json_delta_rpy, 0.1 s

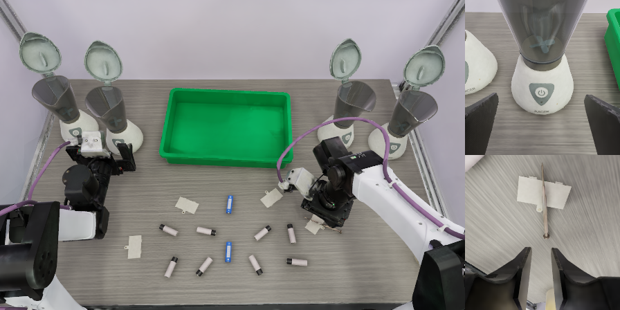R 267 -245 70, 2 7 -100, 89 -46 -1, 23. L 465 322 96, 100 0 -8, 0 -100 1, 89. Camera -3 7 850, 50 -1 -86, -1 -100 1

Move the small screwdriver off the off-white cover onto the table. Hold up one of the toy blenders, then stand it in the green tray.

{"right": {"position": {"x": 0.3, "y": -0.3, "z": -3.0}, "rotation": {"roll": -0.2, "pitch": 0.4, "yaw": 0.4}}}
